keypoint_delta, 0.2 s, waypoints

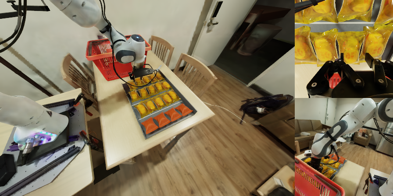R -89 513 590, -11 98 17, -91 -3 -42, 59. Camera 575, 0 80 61, 100 1 0

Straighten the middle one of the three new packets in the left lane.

R505528502502498503510502505
